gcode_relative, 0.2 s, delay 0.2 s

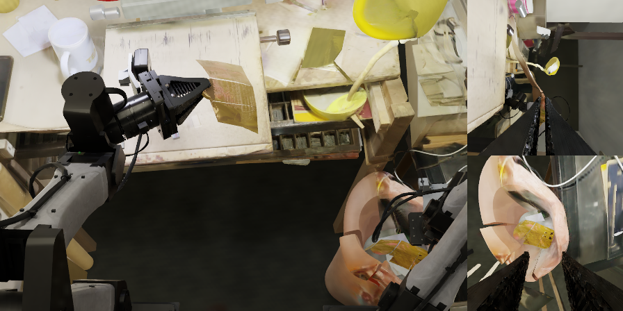R 231 -392 -167, 23 -20 -95, -4 -98 19, 51. L 330 80 236, 51 -86 -5, 3 -4 100, 8. Camera -114 7 854, 46 3 -89, 2 -100 -2

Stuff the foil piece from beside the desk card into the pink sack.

T1 G91 G1 X-0.8 Y0.9 Z1.9 A0.3 B-0.4 C0.1 S60.4
T2 G91 G1 X0.0 Y0.0 Z0.0 A0.0 B0.0 C0.0 S0.0
